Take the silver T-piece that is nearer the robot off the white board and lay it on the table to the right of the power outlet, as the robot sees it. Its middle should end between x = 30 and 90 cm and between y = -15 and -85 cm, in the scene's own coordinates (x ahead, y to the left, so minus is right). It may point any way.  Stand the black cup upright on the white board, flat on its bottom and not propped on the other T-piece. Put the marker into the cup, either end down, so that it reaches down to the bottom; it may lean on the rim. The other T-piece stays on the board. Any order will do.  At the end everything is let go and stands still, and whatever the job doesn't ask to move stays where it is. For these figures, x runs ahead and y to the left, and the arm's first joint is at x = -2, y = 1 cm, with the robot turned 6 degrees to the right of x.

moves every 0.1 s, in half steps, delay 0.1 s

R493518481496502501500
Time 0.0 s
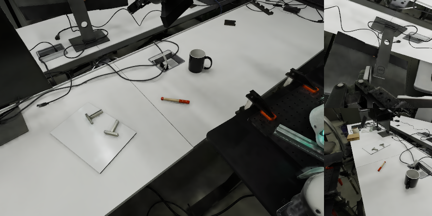C551 R471567430443553562437521425087e593462372

R486536464494504500500
R479554447483508501500
R474564437474516502500
R472568435466520502500
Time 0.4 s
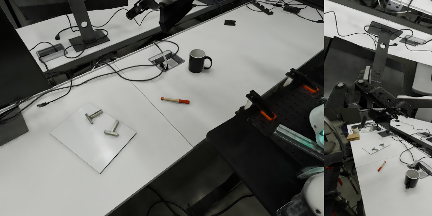C551 R469573423444557559436515425087e591464373

R472570437464524501500
R473570439462526501500
R474570444463526499500
R471572445463528499500
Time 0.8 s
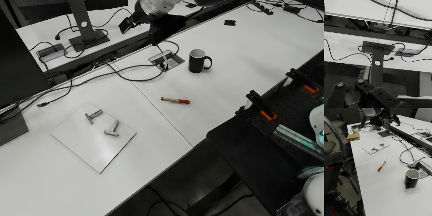C551 R465583411450568553428500431087e586468375

R471574447463528497500
R469574446463528497500
R469576446464528495500
R469576446464530493500
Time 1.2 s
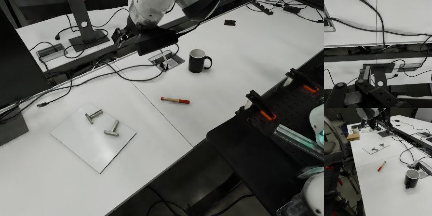C551 R462593401457578545419488443087e581474377

R467576446466530494500
R465576445467530492500
R465576443467532492500
R465576443467534492500
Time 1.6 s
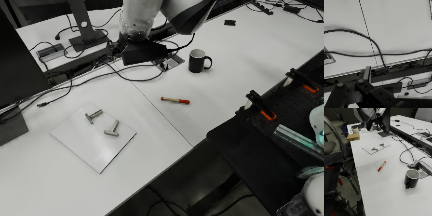C551 R458603391466587536411483459087e575482379

R464574441467534492500
R463574438467536492500
R463572438468538490500
R463574438470540488500
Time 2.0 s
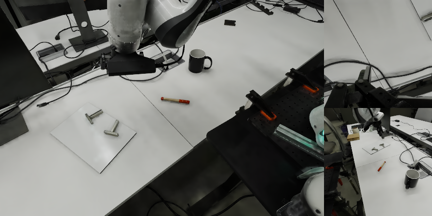C551 R455613382476593526405482476087e569491379

R463574436470540488500
R462574436471540487500
R464574434471542485500
R463574436471542485500
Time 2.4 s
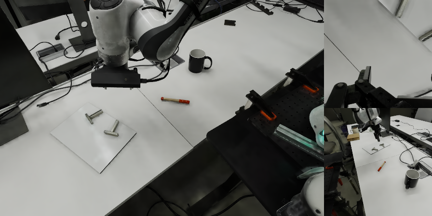C551 R451623371485598516401486496087e562501378

R463572436474542483500
R472554456481532488500
R473550460485528489500
R478544464487526489500
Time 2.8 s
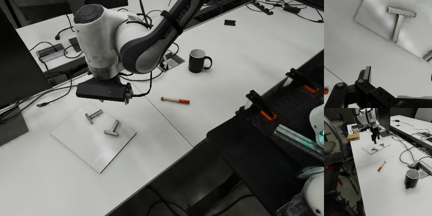C551 R447632363493599507401492512087e555510374

R479542466487524488500
R482534471489520488500
R483528474492516491500
R486524479494514494500e472518470
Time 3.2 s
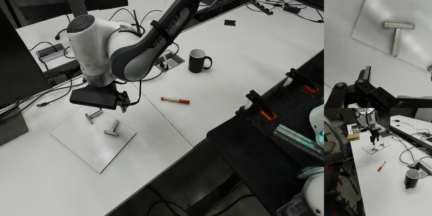C551 R445637358497600503402497520087e552516371

R490522480495512494500e473512473
R490520486497510495500
R489518488499508496500
R489520488499508497500
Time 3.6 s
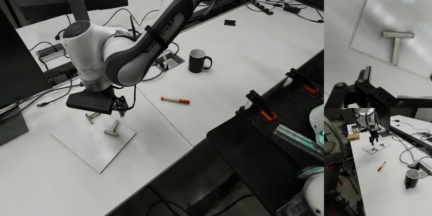C551 R444639355499600500403499522087e549518369

R491520489499508497500
R492518493499508497500e479502474
R495514496499506497500e480498477
R494510500
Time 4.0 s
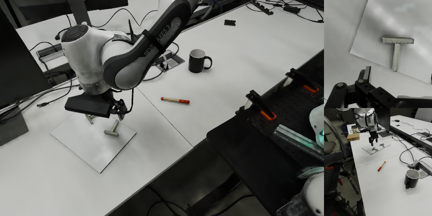C551 R444642353500600499403500524087e548519367

R492502504
R494498506
R496498507
R498498508
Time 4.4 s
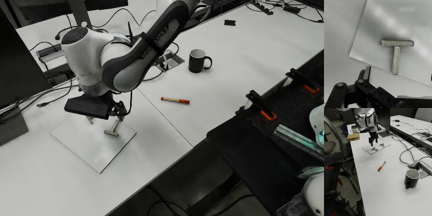C551 R443642353500600498403500526087e547519366

R498496506
R499496502
hold
hold
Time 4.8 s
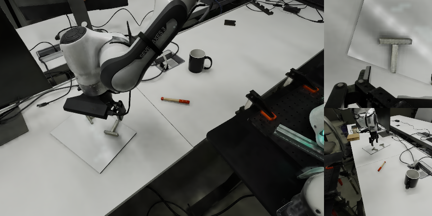C551 R443642354500600500403500526087e546518365

hold
R504502499
hold
hold
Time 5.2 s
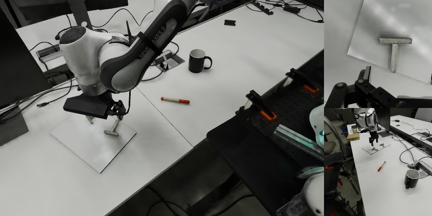C551 R443642354500600500403500525087e546518365

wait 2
R502520494500502500477
R501540490500504500477
R500552487500504500480
R497558484500506500491
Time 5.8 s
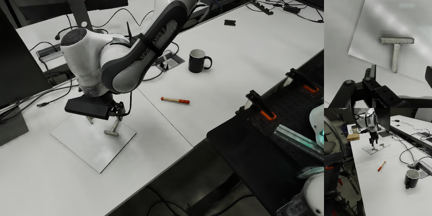C551 R444644354501600500403501525064e546519364

R490558486499508502500
R486556491499510502500
R485552495499510502500e480536469
R486552498499508502500e479534466
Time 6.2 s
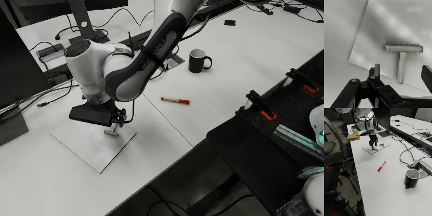C551 R445651352501600499403501526064e544523362

R485538500501506503500
R486526498
R488516498499504502460
R490514499499504502460
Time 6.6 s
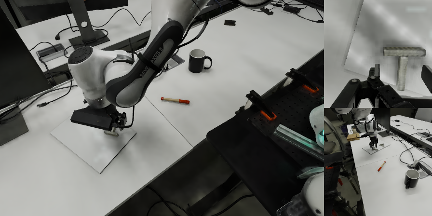C551 R444654352501600500404501527061e543524360

R492514500499504502460
R492516498499502502460
R495514496498502499460
R495512496500502500470
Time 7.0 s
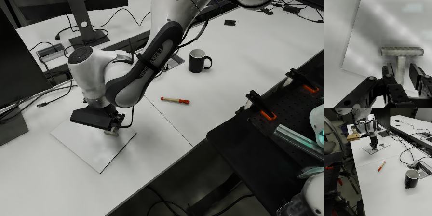C551 R443655352500600500404500528020e542525359

R497508497500502500480
R499500497500500500489
R501498498500500500489
R501498496500500500489
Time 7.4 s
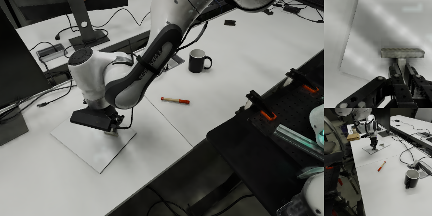C551 R443655352500600500404500528011e542525359

R501498498
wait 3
R503478499
R503458499
R503434499
R505410497
R511420497
R521440500
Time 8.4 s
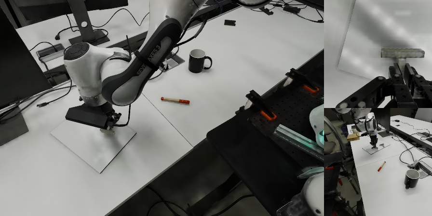C551 R440648352498600500404498527011e542522360

R527464500500502494490
R530478499500502494490
R525486493500502494490
R518490491
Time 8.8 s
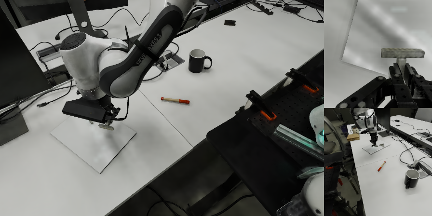C551 R442644353499600500404499528011e543518361

R509494490
R502498492
hold
R496502501
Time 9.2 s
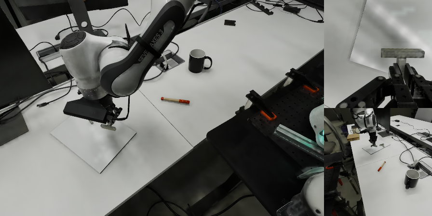C551 R444643351501600500404501528011e544516362

R495502503
R495502503
R495502503
R495502503
R495502503
R495502503
R495502503
R497504501
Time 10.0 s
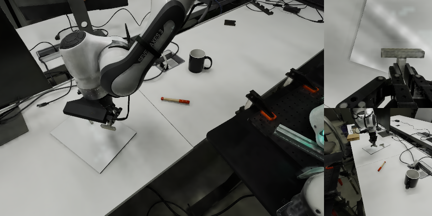C551 R443643352501600500404501529011e544516362

R497504501
R498504499
R498504499
R520496510
R541488523
R566484537500494500490
R585478550499490502490
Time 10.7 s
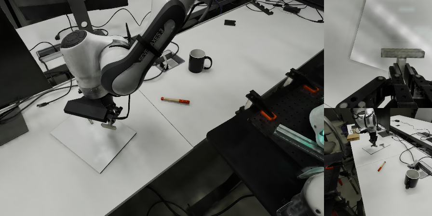C551 R446643354502600500404502529011e546515365

R596476555499486502490
R601476553501480504490
R604478549501478504490
R603482545501476504490
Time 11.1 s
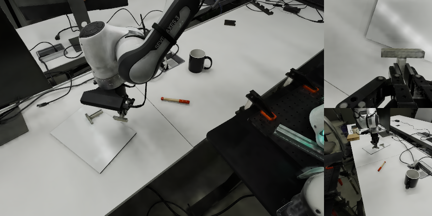C551 R457642363502600499403502525011e553510372

R604484543501474503490
R601484544503474503490
R599484544503474505490
R599484544503474505490e572448537
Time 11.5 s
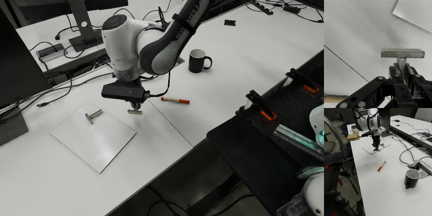C551 R470642370502600499401502517011e562505379

R600484542501476504490
R600484542501476504490
R598484541501474504490
R596484541501474504490
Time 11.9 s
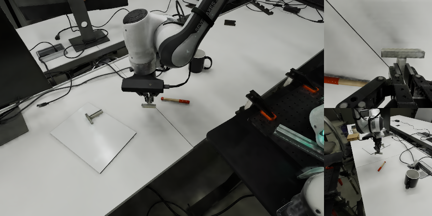C551 R484642378503600500400503509011e571501384

R597484539501474504490
R595484538500474506490
R595484538500474506490
R596484536500476506490
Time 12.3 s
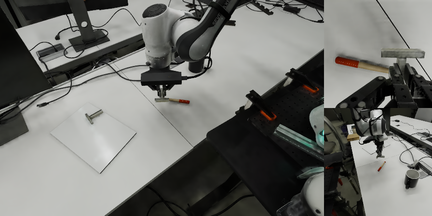C551 R496642386502600499400502500011e580497387

R596482536501476504490
R594482536501476504490
R592482535501474504490
R592482535501474504490
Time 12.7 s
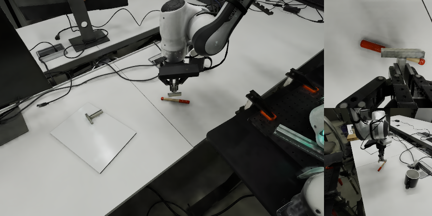C551 R509642394503600499400503492011e589494389

R592484535500474506490
R592484535500474506490e575468503
R592484533500476506490
R590484533500476506490
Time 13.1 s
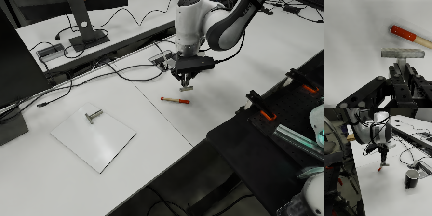C551 R522642401503600500401503483011e598492390

R588484532500476506490
R588484532500474506490
R587484531501474504490
R587484531501474504490
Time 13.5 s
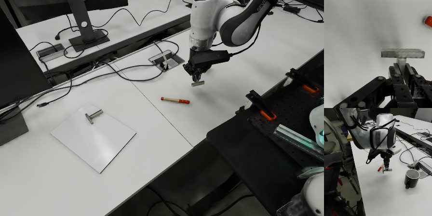C551 R535642409503600499403502475011e608490390

R585484531500474506490
R585484531500476506490
R585484531500476506490
R585484531500476506490
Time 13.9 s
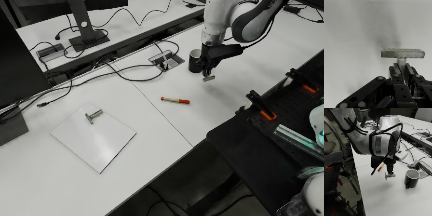C551 R548641417503600499406502466011e616489389

R583486530500476506490
R583488528500476506490
R581492530500476506490
R580494532500478506490
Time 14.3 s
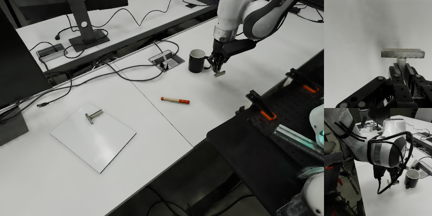C551 R561642423503600500410502457011e624488388

R578500533500480506490
R575506536500482506490
R567520534498486506490
R556530530498488506490
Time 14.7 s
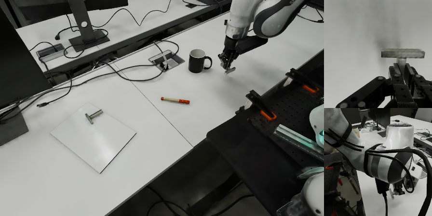C551 R575643430504600501413504451011e630489387

R534530519498492508490
R514542509499494510490e525544506
R499546502499494510490e520548509
R494548498499494510490
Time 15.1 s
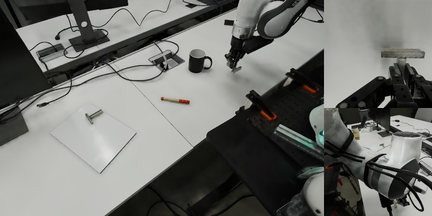C551 R581647433504600500413504450011e633492387

R492544500501494511490
R494538500501494509490
R494528500501492509490
R492524500504492508490
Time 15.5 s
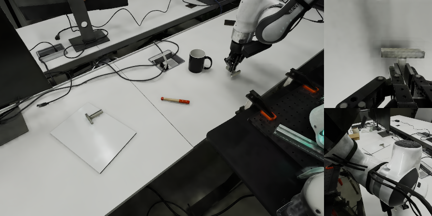C551 R582652433503600498413502451011e634497388

R491522501504492508490
R492524500504492508490
R490526499504494508490
R490522499502494507490
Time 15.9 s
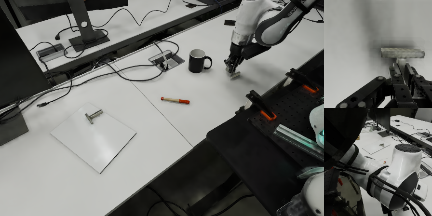C551 R582654434503600499413502450011e634499389

R488516498502494507490
R488510498503492505490
R489506496505492506490
R490506497505492506490
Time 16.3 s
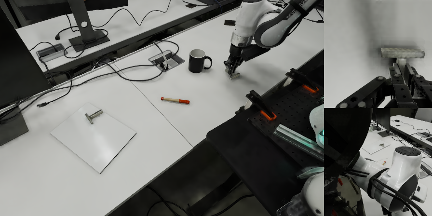C551 R582656434503600498413501451011e634501389

R490504497503492505490
R493504496503496505490
R495504496501496504514
R497502497
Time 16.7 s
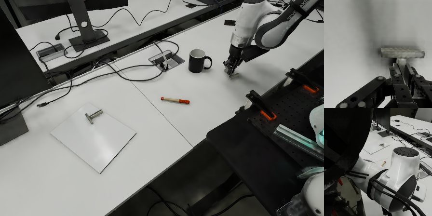C551 R581656434501600500414500448011e634501389

R499500497500498500535
R500498500500500500526
R500498500500500500518
R500498500500500500508
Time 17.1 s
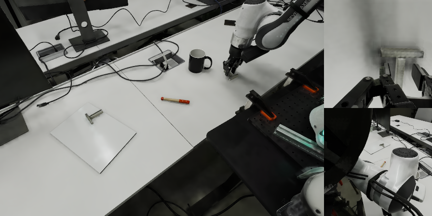C551 R581657433500600500415500448046e634502389

hold
hold
R500470500500500500508
R500442500500500500508
R494400500500500500506
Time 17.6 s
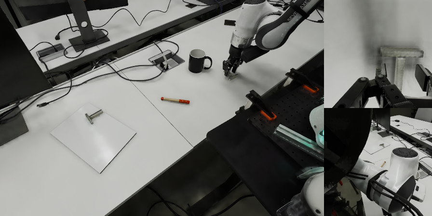C551 R580656434500600500415500447054e635499388

R490362499
R480356496
R473362492495502494500
R459392489494502492500
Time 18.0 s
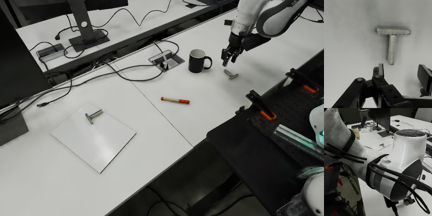C551 R575639438497600503415499447054e635491386

R449420488494502492500
R440448492494500494500
R434468498494502494500
R429482505494502494500
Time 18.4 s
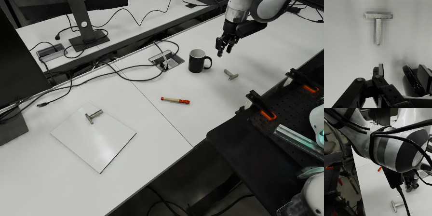C551 R565629438497600502416499446054e631484385

R424490514494504494500
R419496518495506494500
R414502519495506496500
R412508521495508496500
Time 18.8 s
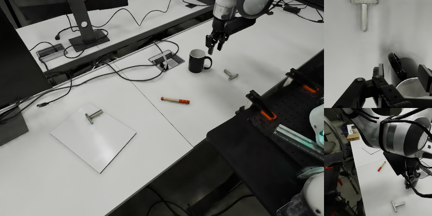C551 R553627441499600503417501444054e624485387

R414510519492510498500
R439508514492510498500e471540520
R445508514492510498500
R450506512494510498500
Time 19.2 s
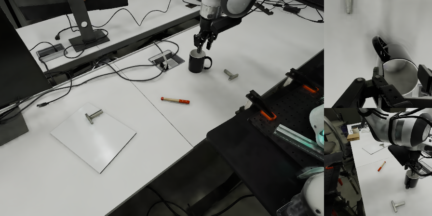C551 R542628443499600503417501444054e618489390

R453506510494510498500
R460504506494510498500
R465504506492510498500
R470502503492510498500
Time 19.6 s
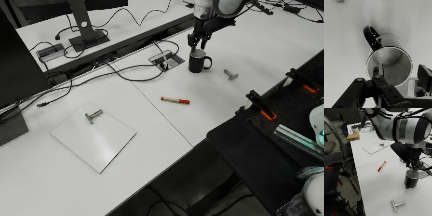C551 R536629445499600503417501444054e615493391

R474502502492510498500
R475502500492510498500
R477502499492508498500
R477500499495508496500
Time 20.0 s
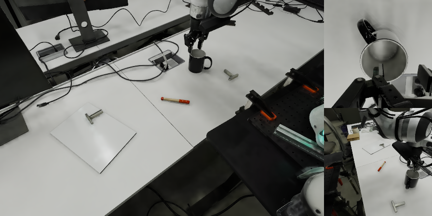C551 R533629446499600503417500445054e612494391

R477500499495508496500
R482500497493508496500
R489500496492510498500
R493500496492510498500
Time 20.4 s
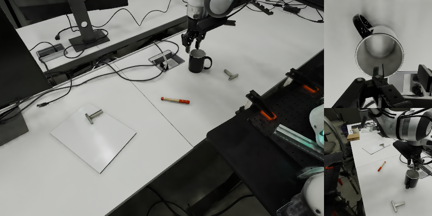C551 R530629447499600503417501444054e611495392

R497500495492510498500
R498498493492510498500
R498498493492508498500
R495498494494506498500
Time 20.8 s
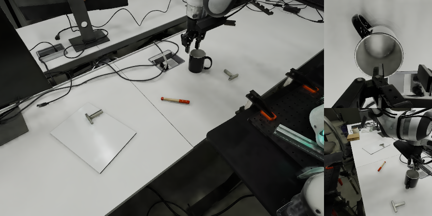C551 R530629447500600501416500446054e610496392

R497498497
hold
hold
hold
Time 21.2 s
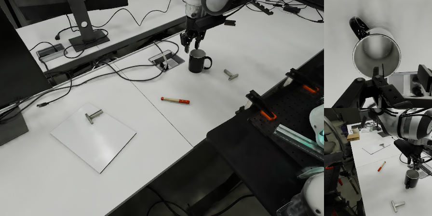C551 R530629446500600499415500448054e610496392

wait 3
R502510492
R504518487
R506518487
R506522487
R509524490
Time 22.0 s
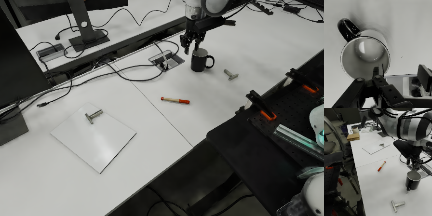C551 R529631445500600498414499448054e610498392

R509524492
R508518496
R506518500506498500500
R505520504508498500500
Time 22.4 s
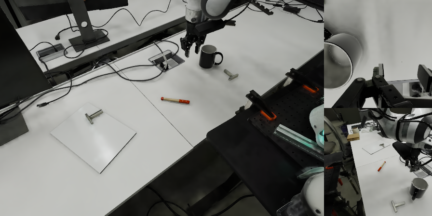C551 R530633443501600496414499449054e610499393

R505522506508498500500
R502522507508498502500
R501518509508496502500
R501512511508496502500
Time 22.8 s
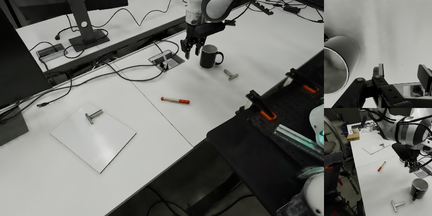C551 R530636442501600496414499449054e610500393

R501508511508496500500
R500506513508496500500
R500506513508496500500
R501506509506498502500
